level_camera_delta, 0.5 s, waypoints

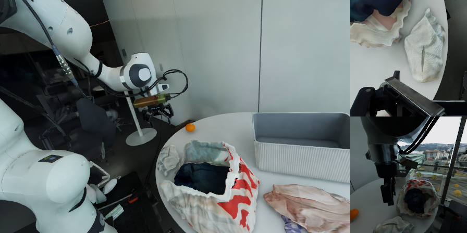R -135 318 645, 4 100 -2, -100 4 9, 88. Camera 557, -8 40 91, 98 20 0

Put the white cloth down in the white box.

R483496492501495505499
